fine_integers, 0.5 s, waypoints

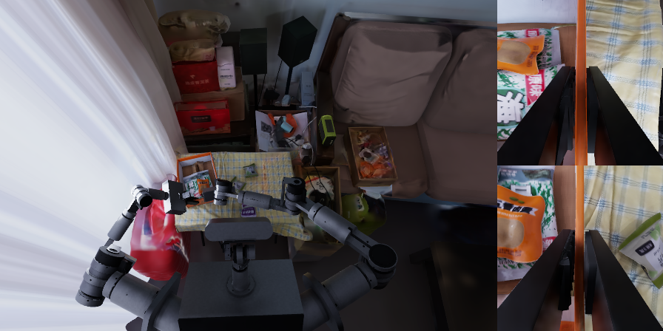R 480 107 64, 58 10 -81, 18 -98 1, 7. L 409 219 63, 13 -63 -76, -98 -20 -1, 7. Camera -88 -15 1307, 48 -2 -88, -4 -100 0
48042,10738,6437,-29249,-2758,-9588,745,40940,21947,6281,20142,-16510,7441,713

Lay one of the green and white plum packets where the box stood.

47351,11511,6212,-29083,-2770,-9448,3170,40741,21434,6221,19932,-16553,7553,3194
